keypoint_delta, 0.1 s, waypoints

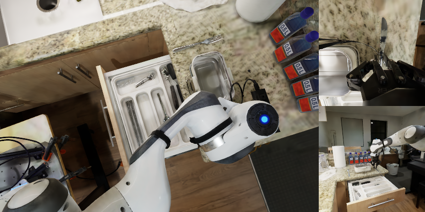R 258 753 38, 13 99 3, 25 0 -97, 23. Camera 772, 1 99 13, 100 -1 0

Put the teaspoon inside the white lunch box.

R447451488503499506496500495
